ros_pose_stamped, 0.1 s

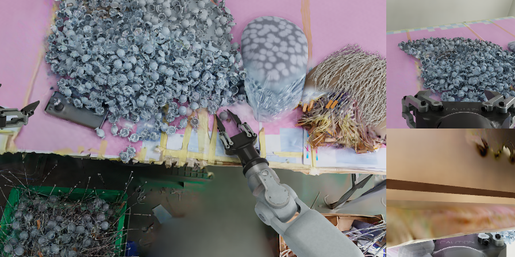R 607 -13 1, 86 47 -22, -48 88 0, 35. L 533 448 233, 74 -31 -60, -36 -93 3, 101. Camera 121 38 1156, 36 2 -93, 6 -100 0
right_pose: {position: {x: 0.6072, y: -0.0129, z: 0.0013}, orientation: {x: -0.193, y: 0.757, z: 0.155, w: 0.605}}
right_gripper: {position: 0.0350}
left_pose: {position: {x: 0.5334, y: 0.4485, z: 0.2328}, orientation: {x: 0.880, y: -0.159, z: 0.438, w: 0.097}}
left_gripper: {position: 0.1010}

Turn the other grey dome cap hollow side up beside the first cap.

right_pose: {position: {x: 0.6029, y: -0.0153, z: 0.0067}, orientation: {x: -0.193, y: 0.757, z: 0.155, w: 0.605}}
right_gripper: {position: 0.0113}
